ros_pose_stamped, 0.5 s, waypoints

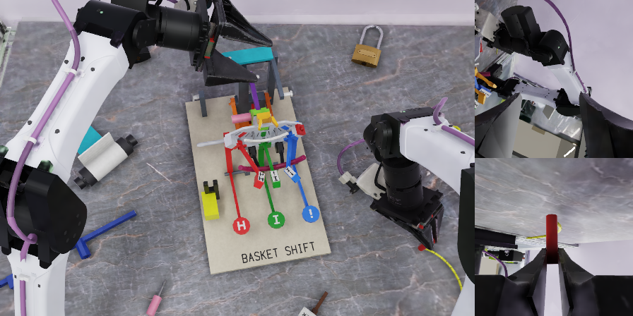R 227 -323 51, -37 -30 -88, 71 -70 -6, 11. L 435 -14 303, 6 -94 -34, 29 -31 91, 60. Camera 5 6 868, 42 1 -91, 0 -100 -1
right_pose: {position: {x: 0.2271, y: -0.3226, z: 0.0514}, orientation: {x: 0.891, y: 0.380, z: -0.238, w: 0.067}}
right_gripper: {position: 0.0110}
left_pose: {position: {x: 0.4345, y: -0.0137, z: 0.3027}, orientation: {x: 0.806, y: 0.135, z: -0.062, w: 0.573}}
left_gripper: {position: 0.0596}

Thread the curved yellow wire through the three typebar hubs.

right_pose: {position: {x: 0.2286, y: -0.3218, z: 0.0778}, orientation: {x: 0.893, y: 0.380, z: -0.230, w: 0.069}}
right_gripper: {position: 0.0000}
left_pose: {position: {x: 0.4345, y: -0.0138, z: 0.3029}, orientation: {x: 0.806, y: 0.135, z: -0.061, w: 0.573}}
left_gripper: {position: 0.0597}
